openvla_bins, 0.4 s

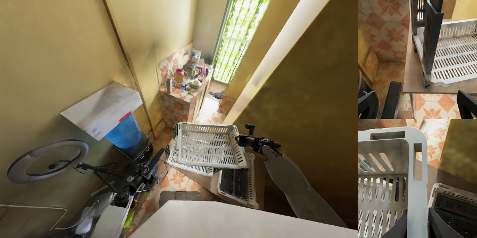R 396 129 668, -6 -2 100, 99 13 6, 21. L -188 320 672, 43 -35 83, 87 40 -28, 89. Base. Camera 993, 2 -60 -80

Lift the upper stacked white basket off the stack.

97 139 120 127 144 151 0 128 128 128 128 128 128 252 128 128 128
